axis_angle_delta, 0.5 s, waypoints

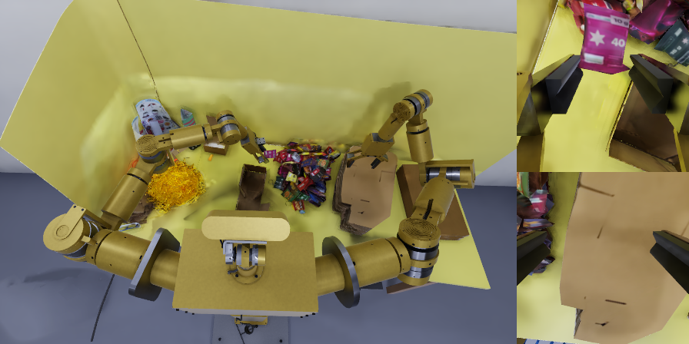R 442 -451 165, 4 3 -100, 1 -100 -3, 91. L 525 -48 102, 18 -39 -90, -97 -23 -9, 46. Camera -174 -20 1198, 49 0 -87, 2 -100 1

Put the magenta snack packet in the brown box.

left position: 7.4 14.0 -1.1; rotation: 0.10 0.16 0.98 34.1; gripper: 3.5
